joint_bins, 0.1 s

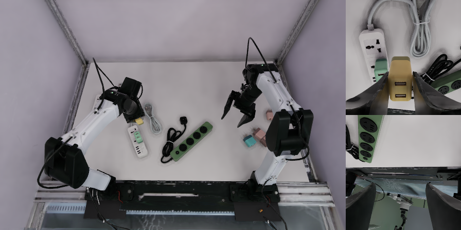R joints 4 105 92 -86 -19 26, 272 -217 160, -15 31 -94, -41 -88 -23, 66. L joints -22 84 69 -53 -8 -43, 289 189 144, 40 -1 -92, 35 -92 16, 26. Camera -152 10 945, 49 3 -87, 1 -100 -3

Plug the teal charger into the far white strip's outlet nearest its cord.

126 123 122 132 133 114 203 128 129 125 130 126 128 0
